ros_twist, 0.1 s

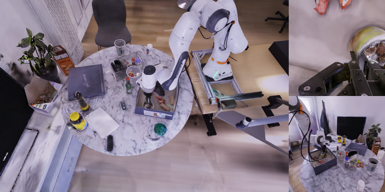R 527 178 62, 0 0 -100, 10 100 0, 11. Camera 639 800 1136, -7 -53 -85, -99 13 0

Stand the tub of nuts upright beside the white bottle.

twist: {linear: {x: -0.029, y: -0.080, z: 0.185}, angular: {x: 0.00, y: -0.01, z: -0.02}}
gripper: {position: 0.000}
